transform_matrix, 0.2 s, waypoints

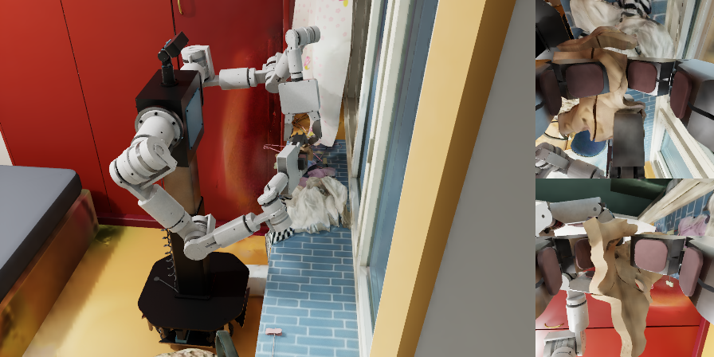R 521 39 291, 26 96 -14, 8 -16 -98, 6. L 525 73 271, 17 -26 -95, 97 -14 21, 4. Camera 532 -1624 1276, -8 82 -56, 100 10 0
right matrix: 0.964 0.076 0.256 0.521 -0.242 -0.159 0.957 0.039 0.113 -0.984 -0.135 0.291; gripper: 0.006
left matrix: 0.184 0.968 0.168 0.525 0.957 -0.137 -0.256 0.073 -0.225 0.208 -0.952 0.271; gripper: 0.004

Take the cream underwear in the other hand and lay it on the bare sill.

right matrix: 0.964 0.076 0.256 0.521 -0.242 -0.161 0.957 0.043 0.114 -0.984 -0.137 0.290; gripper: 0.002
left matrix: 0.179 0.970 0.165 0.526 0.959 -0.135 -0.249 0.078 -0.219 0.203 -0.954 0.269
